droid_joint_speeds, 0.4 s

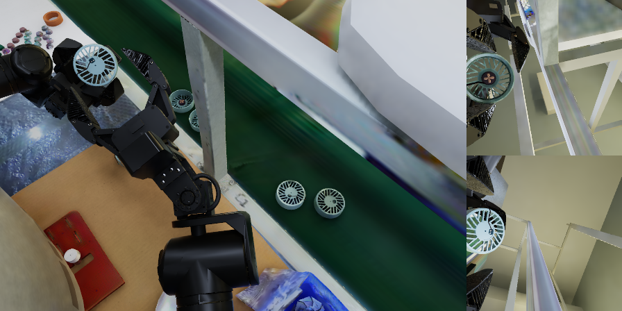R joints -12 -21 51 -111 -13 -16 31, 276 199 336, 5 96 28, 95 -13 29, 92. L joints 12 39 3 -92 91 68 -88, 285 218 319, 21 -64 74, -24 70 67, 64. Camera 175 -224 708, 35 38 -86, 74 -67 0

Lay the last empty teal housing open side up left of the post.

[0.00, 0.00, 0.00, 0.00, 0.00, 0.00, 0.00, 0.00, -0.07, 0.04, -0.04, 0.00, -0.14, -0.02, 0.07, 0.75]
